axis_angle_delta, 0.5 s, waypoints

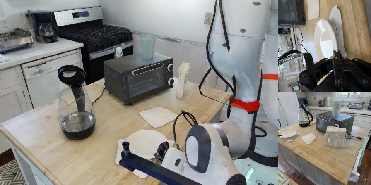R 300 192 43, 79 -37 -49, -46 19 -87, 4. Camera 35 673 611, 51 -71 -48, -81 -59 0

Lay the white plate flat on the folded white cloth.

position: -0.1 0.7 -0.6; rotation: 0.76 0.11 -0.64 1.5; gripper: 0.0
